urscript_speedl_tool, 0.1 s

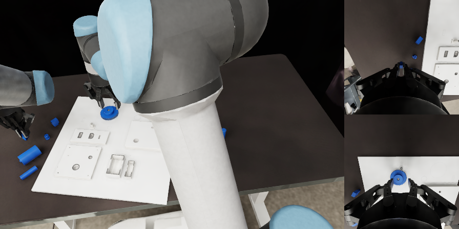R -227 651 651, 0 100 0, 99 0 -12, 45. L -480 651 537, 0 100 0, 99 0 -10, 9. Camera 708, -2 74 68, 100 2 0

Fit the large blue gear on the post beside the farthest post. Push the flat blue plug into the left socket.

speedl(in_tool([0.013, 0.294, -0.025, 0.00, 0.00, 0.05]), a=5) # right
rq_move(142) # right
speedl(in_tool([0.049, 0.239, -0.087, 0.00, 0.00, 0.00]), a=5) # left
rq_move(254) # left
